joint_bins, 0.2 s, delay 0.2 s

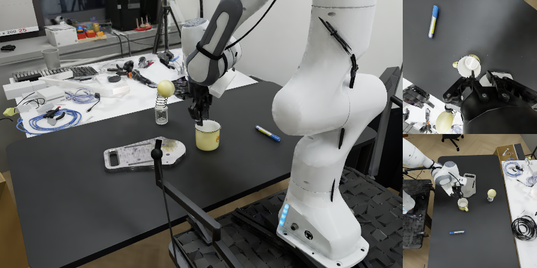R joints -7 5 12 -146 -23 155 -9, 478 25 135, 10 -15 -98, -54 82 -18, 42. Camera -427 556 683, 75 -43 -50, -50 -87 0

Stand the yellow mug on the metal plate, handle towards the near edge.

132 139 122 131 115 135 139 121
